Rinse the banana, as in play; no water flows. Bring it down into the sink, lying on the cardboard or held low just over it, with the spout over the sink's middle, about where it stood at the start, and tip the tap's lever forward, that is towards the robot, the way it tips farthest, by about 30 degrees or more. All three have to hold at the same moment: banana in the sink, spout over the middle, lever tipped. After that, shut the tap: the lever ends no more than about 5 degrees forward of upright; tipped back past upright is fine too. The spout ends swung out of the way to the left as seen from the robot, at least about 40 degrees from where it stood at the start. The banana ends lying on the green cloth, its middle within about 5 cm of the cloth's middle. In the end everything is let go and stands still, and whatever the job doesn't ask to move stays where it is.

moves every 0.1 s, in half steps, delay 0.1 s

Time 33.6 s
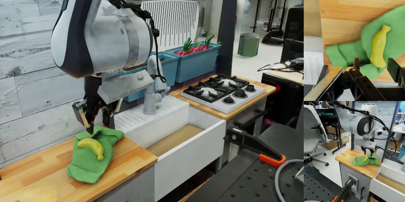C525 R465594404487598514434501425045e527452331

R561500528507458492460
R572500532507452492467
R575500528507450492477
R574498524507448492487
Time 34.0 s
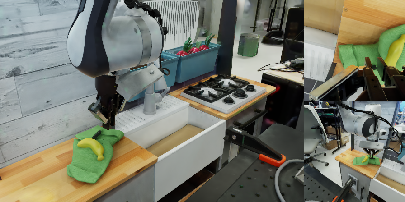C525 R473595410488598515450507414008e531452335

R571496521507448492500
R570494518507448492500
R570492518507448492500
R570490518507448492500
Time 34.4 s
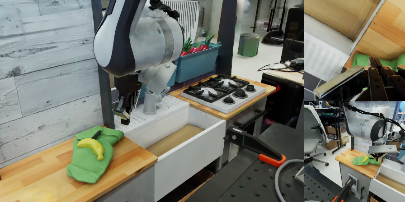C525 R484596416489598516474513404000e537452339

R570488518507448490500
R570488516507448490500
R570488516507448490500
R570486516507448492500
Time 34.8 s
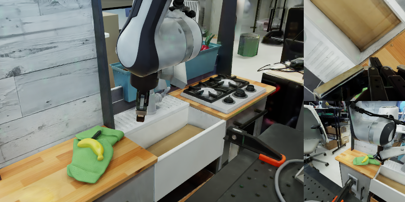C525 R494596421491598518499518402000e544452343

R570486516507448492500
R572486517507448492500
R572486517507448490500
R570486518507448490500
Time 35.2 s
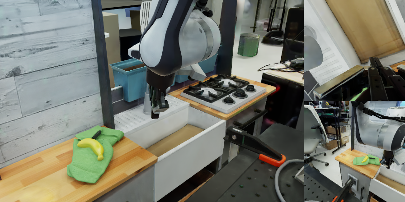C525 R504597426491598520525522406000e551452346

R568488518507448490500
R566488517505448489500
R562490522507452490500
R558492530507456492500
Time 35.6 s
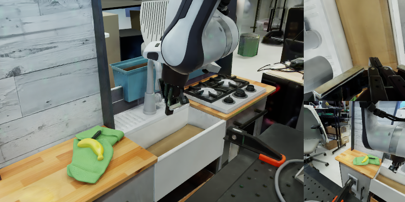C525 R515596431492597522550523416000e559452349

R551494540508464494500
R543494552509470498500
R533498566510478503500
R525502578511484505500
